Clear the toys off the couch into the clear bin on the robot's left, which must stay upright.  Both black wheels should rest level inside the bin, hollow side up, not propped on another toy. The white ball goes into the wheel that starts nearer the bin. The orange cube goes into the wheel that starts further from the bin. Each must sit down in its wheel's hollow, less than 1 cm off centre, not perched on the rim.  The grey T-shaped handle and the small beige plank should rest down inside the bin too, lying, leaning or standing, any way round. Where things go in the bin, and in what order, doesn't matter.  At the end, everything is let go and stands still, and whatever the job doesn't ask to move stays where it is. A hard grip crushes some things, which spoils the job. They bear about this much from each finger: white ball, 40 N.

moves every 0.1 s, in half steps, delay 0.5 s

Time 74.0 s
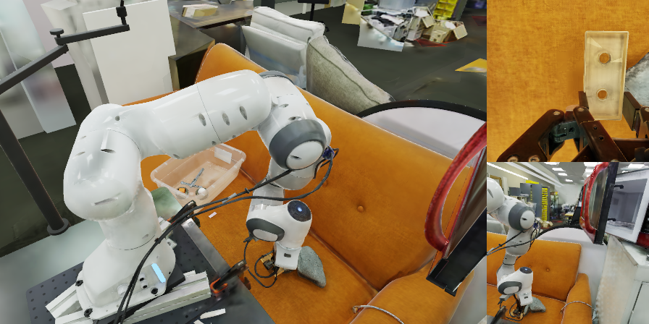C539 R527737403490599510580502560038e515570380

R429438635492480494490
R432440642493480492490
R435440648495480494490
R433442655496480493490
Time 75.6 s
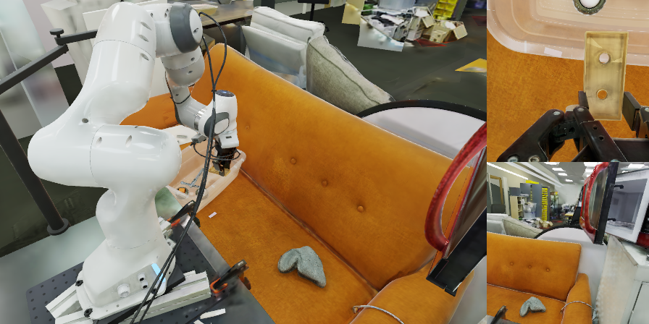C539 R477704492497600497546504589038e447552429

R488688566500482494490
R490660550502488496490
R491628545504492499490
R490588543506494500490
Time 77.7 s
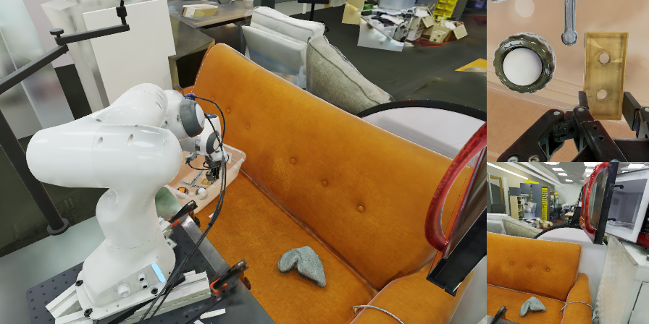C539 R465747516503600494529505595038e445610428

hold
hold
R500500500501500502515
R500500500501500502515
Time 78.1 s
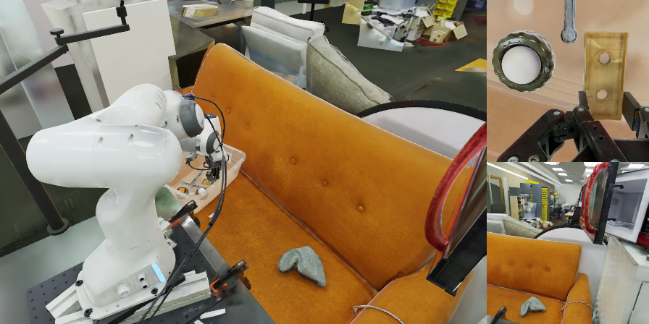C539 R466748516504600494529505595038e445611428

R498502501501500502515
R497502500501500502509
hold
hold
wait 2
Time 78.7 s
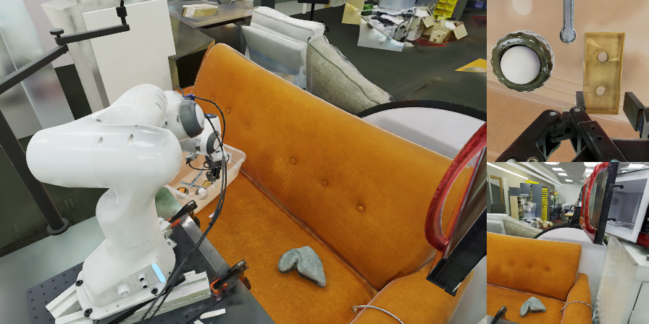C539 R466748516503600494530505595053e445611428

hold
hold
hold
R502466499
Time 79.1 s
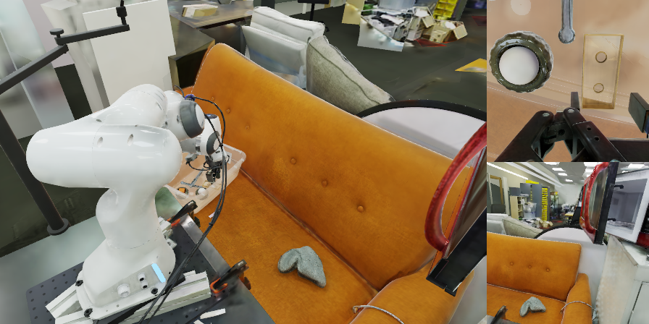C539 R466748517503600495530504595054e445611428

R502434499
R500382494
R497338490
R480308480494500502534
R466296466493500504534
R432308445495500504531
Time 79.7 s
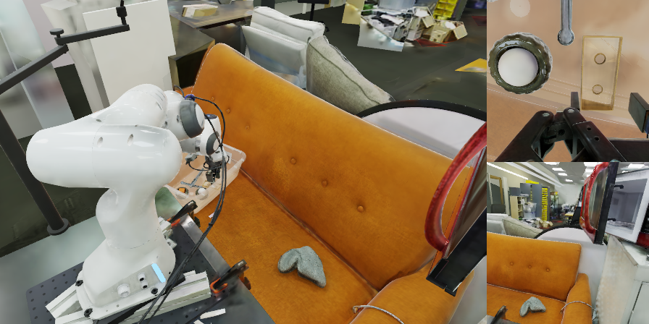C539 R467747518503600497530502596054e445607429

R406324430497500505522
R386354419498500504513
R377374415498500504500
R400404423
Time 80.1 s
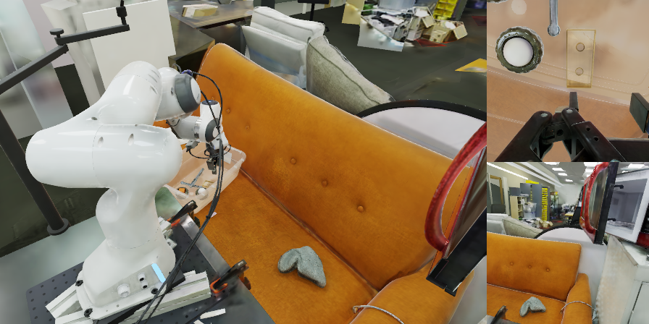C539 R467725522503600499529500596065e442587433

R426424435500504503500
R463450450
R488468465500506500500
R503478476499506498500
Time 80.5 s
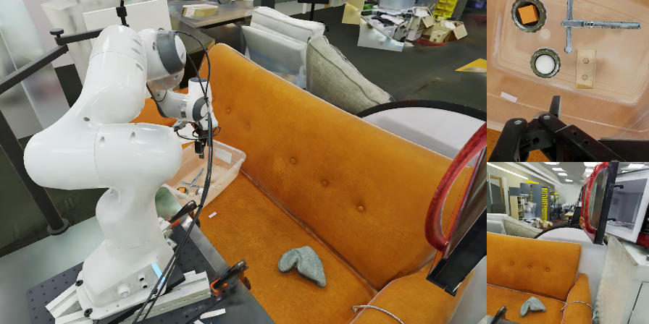C539 R452704518500600500527500596087e434563432

R505484485499506498500
R503484492
R502484493
R502484496
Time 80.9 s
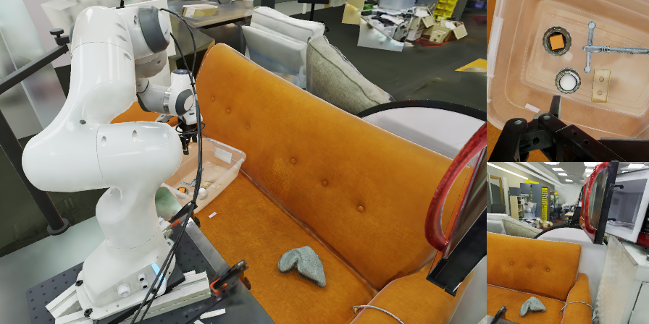C539 R442696511499600500526500596087e429551428

R502488496
R502494496
R503498497
hold
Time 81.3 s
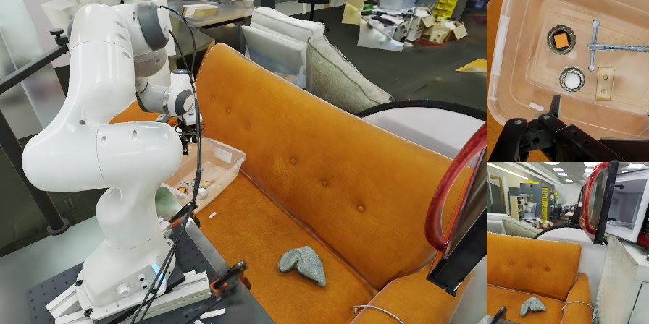C539 R442696510499600500528501596087e429550427

hold
hold
hold
hold
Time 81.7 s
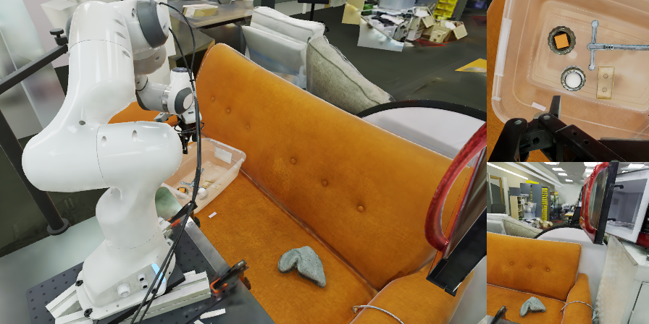C539 R442694510499600500529500596087e429548427

hold
hold
hold
hold
